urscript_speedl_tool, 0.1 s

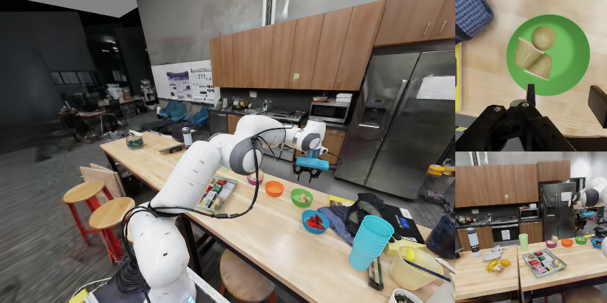R 399 553 712, -1 100 0, -91 -1 42, 55. Camera 701, -2 44 90, 100 5 0

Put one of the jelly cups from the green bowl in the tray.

speedl(in_tool([0.060, -0.023, 0.096, 0.00, 0.00, 0.63]), a=5)
rq_move(116)
